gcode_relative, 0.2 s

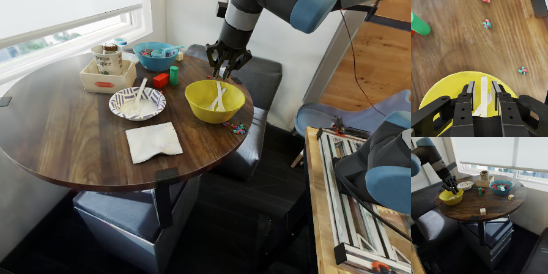R 493 -58 105, 20 -22 -96, -89 -46 -8, 22. Camera 379 510 357, 17 -73 -67, -94 -32 11

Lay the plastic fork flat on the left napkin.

G91 G1 X2.8 Y2.2 Z15.8 A0.0 B0.1 C0.0 S27.5
